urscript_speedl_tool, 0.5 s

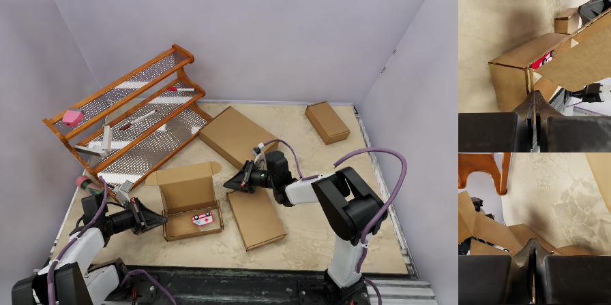R -1 792 412, -86 37 35, 40 91 3, 0. L -207 795 288, 75 43 51, 46 -88 6, 0. Camera 856, 0 83 56, 100 0 0

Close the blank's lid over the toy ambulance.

speedl(in_tool([-0.020, -0.012, 0.038, 0.00, 0.00, 0.00]), a=5) # right
rq_move(255) # right
speedl(in_tool([0.000, 0.000, 0.000, 0.00, 0.00, 0.00]), a=5) # left
rq_move(255) # left
